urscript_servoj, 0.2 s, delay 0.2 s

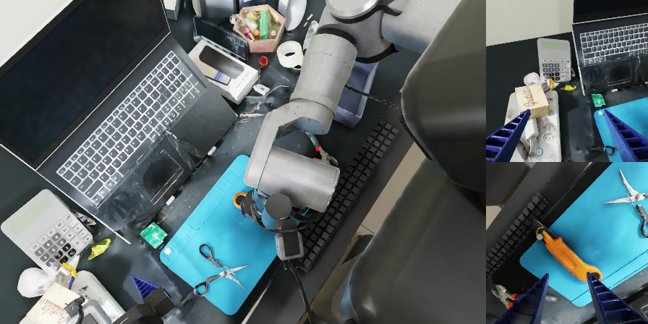R joints -77 -22 83 -109 -62 86 -121, 227 17 75, 0 0 -100, 68 74 0, 54. L joints 26 37 26 -143 55 58 95, 338 318 218, 78 -21 -59, -26 -96 0, 103. Camera 149 219 955, 20 -27 -94, -81 -59 0
servoj([-1.3411, -0.3857, 1.4567, -1.9070, -1.0786, 1.5049, -2.1088]) # right
rq_move(123) # right
servoj([0.4472, 0.6465, 0.4531, -2.4887, 0.9602, 1.0198, 1.6651]) # left
rq_move(0) # left

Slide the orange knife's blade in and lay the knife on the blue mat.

servoj([-1.5375, -0.4365, 1.6397, -1.9634, -1.1562, 1.2660, -2.6926]) # right
rq_move(125) # right
